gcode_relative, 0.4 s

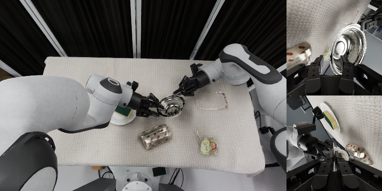R 550 -141 118, -54 81 -24, -34 -47 -82, 3. L 454 -56 118, -16 -89 -42, 48 -44 76, 36. Camera 238 19 849, 36 0 -93, 9 -100 3

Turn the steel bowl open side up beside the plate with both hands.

T1 G91 G1 X0.2 Y0.6 Z0.3 A0.0 B0.0 C0.0 S0.2
T2 G91 G1 X0.6 Y-0.4 Z-0.4 A0.0 B0.3 C0.1 S0.0
